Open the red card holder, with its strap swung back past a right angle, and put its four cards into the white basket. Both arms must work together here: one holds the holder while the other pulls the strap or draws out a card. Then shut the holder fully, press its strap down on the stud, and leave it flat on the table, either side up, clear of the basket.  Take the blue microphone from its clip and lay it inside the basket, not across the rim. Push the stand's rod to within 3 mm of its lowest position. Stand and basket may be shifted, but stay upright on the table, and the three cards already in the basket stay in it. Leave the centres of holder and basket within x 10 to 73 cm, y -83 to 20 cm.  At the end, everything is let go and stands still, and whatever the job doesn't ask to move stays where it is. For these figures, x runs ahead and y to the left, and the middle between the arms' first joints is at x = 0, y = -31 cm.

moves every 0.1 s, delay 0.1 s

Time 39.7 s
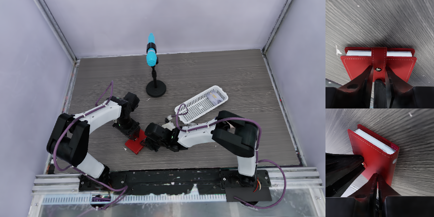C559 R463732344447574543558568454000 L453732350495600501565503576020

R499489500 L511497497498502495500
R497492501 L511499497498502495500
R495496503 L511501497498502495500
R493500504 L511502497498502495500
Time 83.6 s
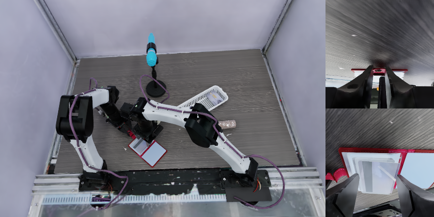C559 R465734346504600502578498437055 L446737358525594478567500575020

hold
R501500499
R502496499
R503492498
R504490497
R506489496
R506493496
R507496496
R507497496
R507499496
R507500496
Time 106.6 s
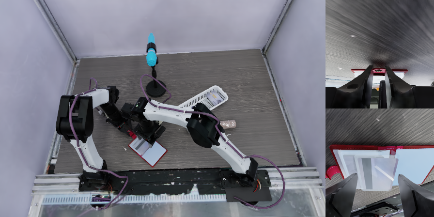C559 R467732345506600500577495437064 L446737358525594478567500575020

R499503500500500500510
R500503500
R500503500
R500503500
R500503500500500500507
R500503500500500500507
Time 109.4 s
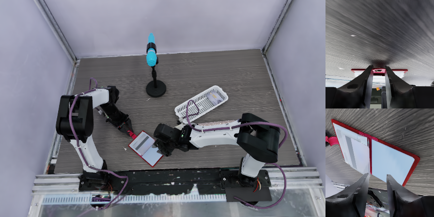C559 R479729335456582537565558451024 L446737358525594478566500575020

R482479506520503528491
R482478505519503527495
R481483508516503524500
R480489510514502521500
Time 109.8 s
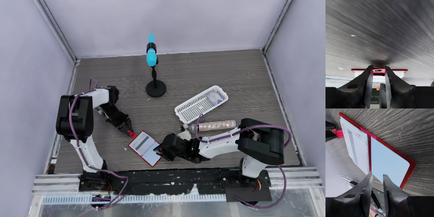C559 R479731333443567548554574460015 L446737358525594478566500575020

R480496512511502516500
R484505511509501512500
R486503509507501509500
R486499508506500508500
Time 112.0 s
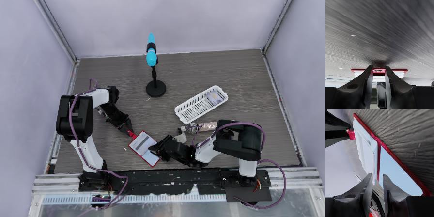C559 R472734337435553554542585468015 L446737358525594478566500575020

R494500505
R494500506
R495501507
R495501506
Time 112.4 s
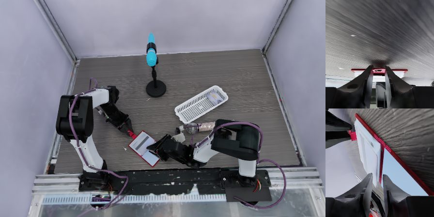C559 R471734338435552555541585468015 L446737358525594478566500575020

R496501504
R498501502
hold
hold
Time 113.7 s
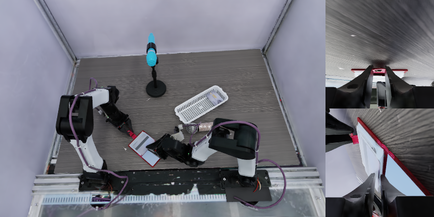C559 R470734339434552555541585468007 L446737358525594478566500575020

hold
R500500499500500500495
R500500499500500500495
R500500499500500500495
R500501499500500499504
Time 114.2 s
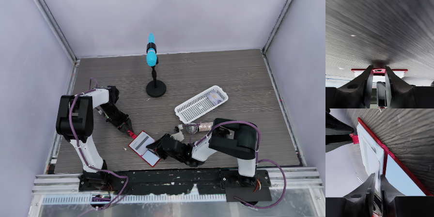C559 R470734339434552555540585467006 L446737358525594478566500575020

hold
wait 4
R501501500500500499514
hold
hold
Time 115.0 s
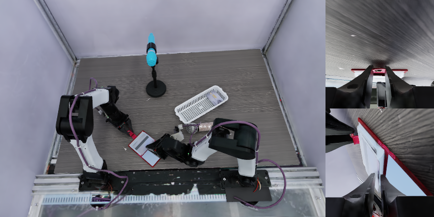C559 R469734340435552555540585467018 L446737358525594478567500575020

R502501500500500499491
R502502500500500499490
R502501500500500500492
hold
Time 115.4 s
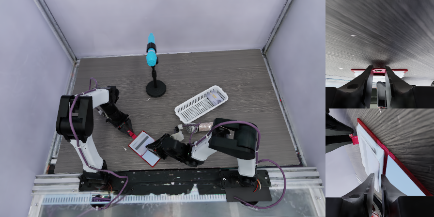C559 R470734339435552555541585467009 L446737358525594478567500575020

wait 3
R501500499500500500505
R501500499500500500505
hold
hold
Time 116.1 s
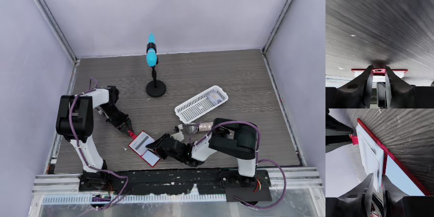C559 R470734339435553555541585467012 L446737358525594478567500575020

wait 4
R501499499
R501499499
hold
hold
hold
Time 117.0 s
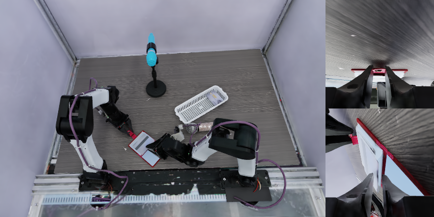C559 R470734339435552555541585467012 L446737358525594478567500575020

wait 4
R501499501500500500495
R500499500500500500495
R500499500
hold
hold
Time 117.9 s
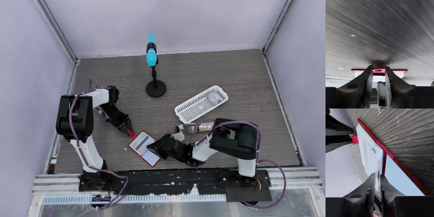C559 R470734339435552555541585467006 L446737358525594478567500575020

hold
R500500500500500500495
R500500500500500500495
R500500500500500500495
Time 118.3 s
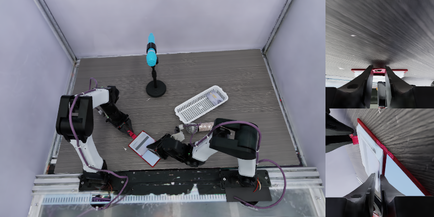C559 R470734339435552555541585467006 L446737358525594478567500575020

R500500500500500500504
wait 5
R500500500500499499514
hold
hold
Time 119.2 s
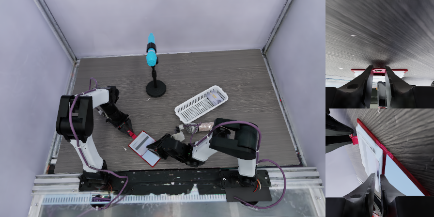C559 R470734339435552555540585467017 L446737358525594478567500575020

R499501498500499500491
R499502498500499500490
R499501499500499500493
hold
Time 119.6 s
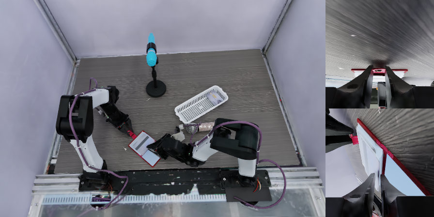C559 R471734339435553555541585467007 L446737358525594478567500575020

hold
R498500499
R498500499499500501505
R498500499499500501505
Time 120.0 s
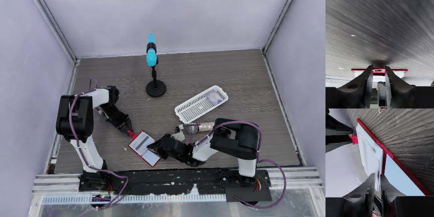C559 R471734339435553555542585468008 L446737358525594478567500575020

hold
hold
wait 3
R499500500
R500499500
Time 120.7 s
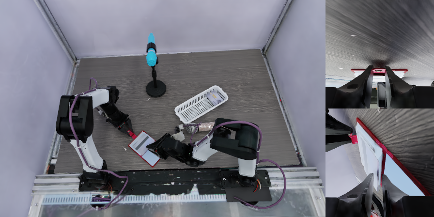C559 R471734339435553555542585467012 L446737358525594478567500575020

hold
hold
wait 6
R500499500501500500495
R500499500501500500495
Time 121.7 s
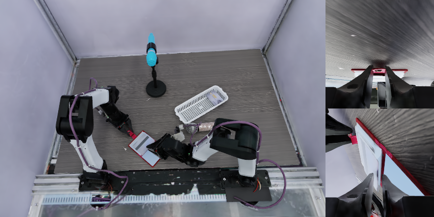C559 R471734339435553555541585467010 L446737358525594478567500575020

hold
hold
hold
hold
R501500501500500500495
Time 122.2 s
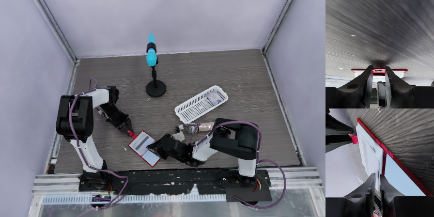C559 R470734339435553555541585467006 L446737358525594478567500575020

R501500500500500500495
hold
R501501499500500499504
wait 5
R506500497
R510500493
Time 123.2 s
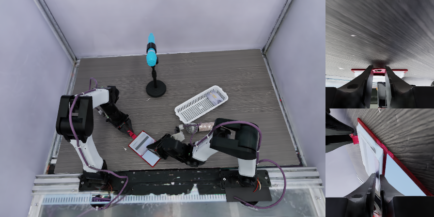C559 R470734339435552555540585467005 L446737358525594478567500575020

R515500489
R518501486
R523502482 L498501501
R527503479499500497500 L495502504502500503490
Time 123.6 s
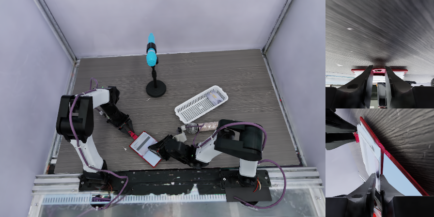C559 R473730337433549556538587468005 L448736356529592475566500575020

R530505478499500496500 L493504506503501504490
R525503481499501497504 L494503507503500503490
R517495488 L498500503
R511494493 L499500503
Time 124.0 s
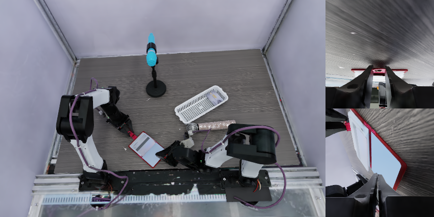C559 R482732329434552554542585469000 L446737357525594477567500574020

R510496495499503501500 L499500503
R509498497 L500499503
R510499496 L500500502
R509498496 L500500502
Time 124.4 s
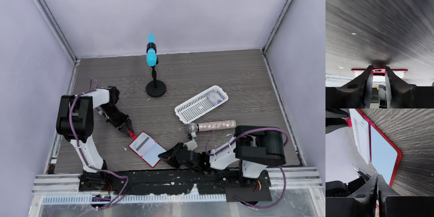C559 R484731327434552555542586469000 L446737357525594477567500574020

R508497495 L500499502
R508498495 L500500502
R507500497 L500499502
R505501500 L500499502
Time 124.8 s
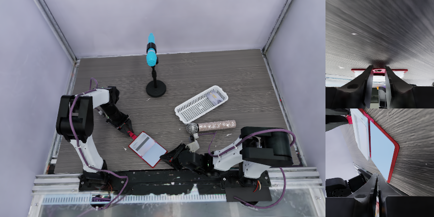C559 R486729325434551555541586469000 L446737357525594477567500575020

R503501501 L500500502
R502501502
R502501501
hold
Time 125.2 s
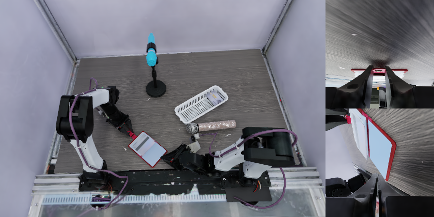C559 R487730326434552555541586469000 L446737358525594477567500575020

hold
hold
hold
hold
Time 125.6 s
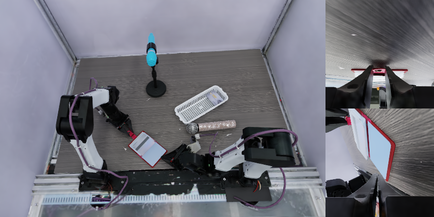C559 R487730326435552556541586468000 L446737358525594478567500574020

R494501505500500499514
R487502511500499499507
R479502517500499500510
R473503519
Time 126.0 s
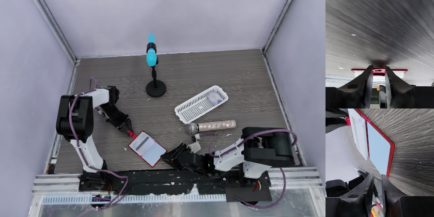C559 R486731327436553556541585467007 L446737358525594478567500574020

R475499514
R475496511500496503500
R476494509501496503500
R476495511501497503500
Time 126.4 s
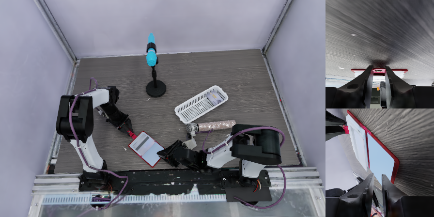C559 R482732331437554556542584466011 L446737358525594478567500574020

R481496508501497503500
R483496507501497503500
R484496507501497503500
R482496508501497503500
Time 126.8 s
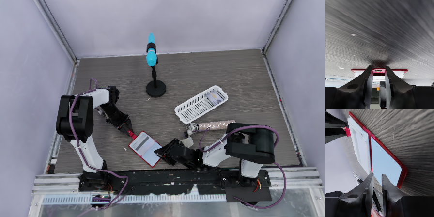C559 R480733333438554556543584466011 L446737358525594478567500574020

R481496509501497503500
R481496509501497503500
R483496507501497503500
R485495506501497503500
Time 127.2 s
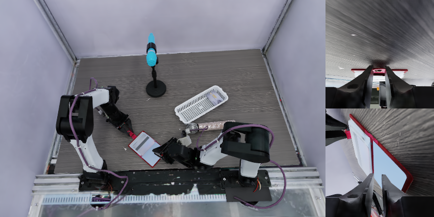C559 R477734335438555556543584466011 L446737358525594478567500574020

R488495504501497503500
R488494504501497503500
R489495504501497503500
R489495504501497503500
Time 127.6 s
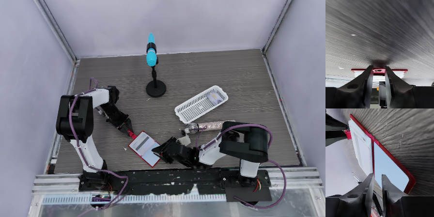C559 R476734335437554556543584466011 L446737358525594478567500574020

R490495503501498503500
R493496501
R496497499
hold
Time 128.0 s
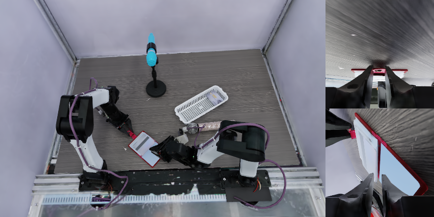C559 R474732336435552555541585468011 L446737358525594478567500574020

hold
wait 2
R499502502
R497503503
R495503505
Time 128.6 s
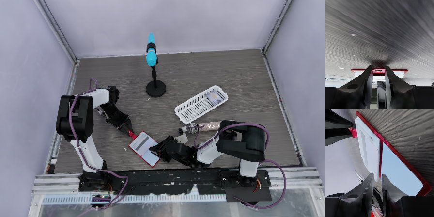C559 R474733336435552555541585468011 L446737358525594478567500574020

R494502506
R495500506
R496500505
R498500503
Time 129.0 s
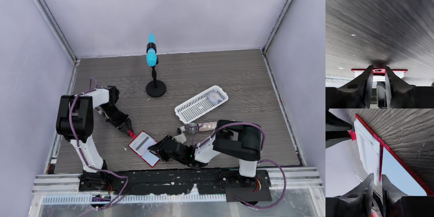C559 R472733337435552555541585467011 L446737358525594478567500574020

R499500502
hold
hold
R500499502
hold
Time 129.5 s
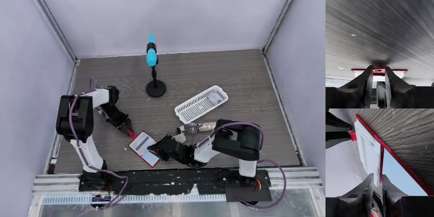C559 R472733337435552555541585467011 L446737358525594478567500574020

hold
R499500500500499500496
hold
hold
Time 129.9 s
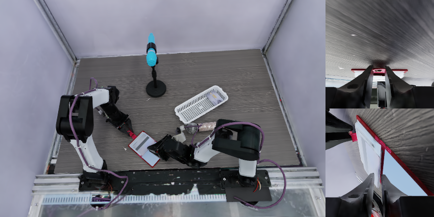C559 R472733338435552555541585468005 L446737358525594478567500574020

hold
hold
hold
R500500500500500500496
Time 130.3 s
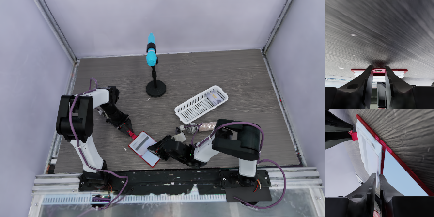C559 R471733338434552554541585468004 L446737358525594478567500574020

hold
hold
hold
hold
